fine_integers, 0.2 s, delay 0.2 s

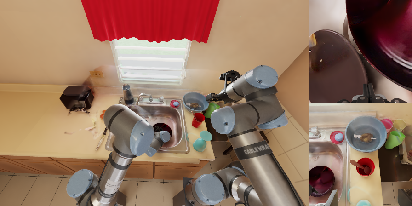R 373 -374 411, 47 -1 -88, -3 -100 0, 88. L 385 35 -109, 30 47 -83, -44 -70 -56, 4. Camera -101 -46 911, 67 2 -74, 4 -100 1
37285,-37437,41101,30462,-471,7527,8760,38530,3473,-10939,-24612,7055,-2276,394

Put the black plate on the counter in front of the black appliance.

37285,-37437,41102,30462,-471,7527,8760,38426,3548,-5234,-24641,7000,-2211,24
